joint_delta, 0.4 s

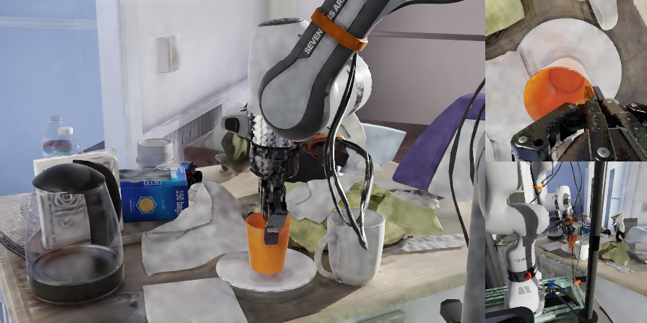R joints -9 -13 -36 -157 -20 152 -43, 302 -284 90, 3 -11 -99, -27 96 -11, 4. Camera 186 637 492, 17 -94 -29, -98 -17 0

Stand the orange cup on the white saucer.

R505522496496511523496496
